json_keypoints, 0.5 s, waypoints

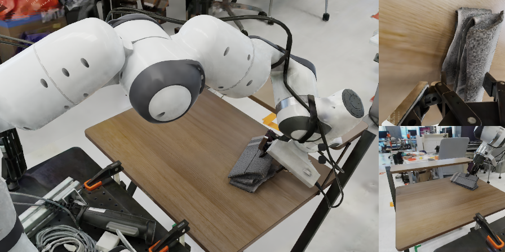R 695 -73 44, -4 52 -85, -38 78 50, 56. Camera -54 -644 895, 49 61 -62, 78 -63 0
{"arm": {"points": [700.6, -135.6, 146.2, 709.9, -102.3, 25.2, 680.8, -43.3, 63.0]}}

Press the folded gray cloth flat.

{"arm": {"points": [707.5, -139.9, 138.5, 719.3, -108.7, 17.1, 689.3, -48.7, 53.6]}}
